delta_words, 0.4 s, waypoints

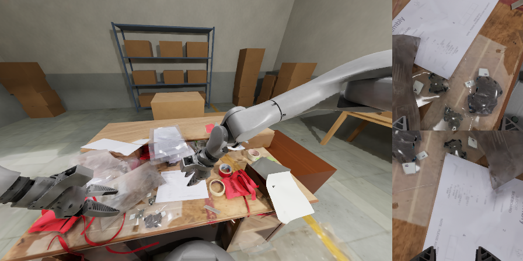R -38 505 351, -39 90 18, -28 -30 91, 35. L -323 478 236, 44 85 31, 57 1 -82, 83. Base. Camera 679, 0 52 85, 100 0 0

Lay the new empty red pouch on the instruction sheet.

R right 2 down 1 away 1 cw 1 open 1 L near 3 tipaway 0 open 1 B500500500
